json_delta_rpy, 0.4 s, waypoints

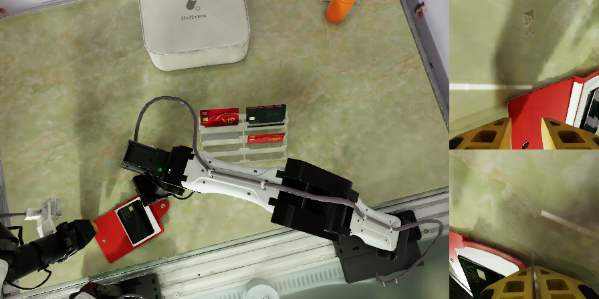R 212 190 12, -16 52 -84, 20 -82 -54, 0. L 161 335 21, 19 -52 -84, 26 -80 55, 22. Camera 144 17 808, 16 -4 -99, -23 -97 0

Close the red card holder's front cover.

{"right": {"position": {"x": -4.9, "y": -0.8, "z": -3.9}, "rotation": {"roll": -0.8, "pitch": 0.7, "yaw": 0.3}}, "left": {"position": {"x": -2.5, "y": -2.8, "z": 2.2}, "rotation": {"roll": -0.8, "pitch": 0.9, "yaw": 0.0}}}
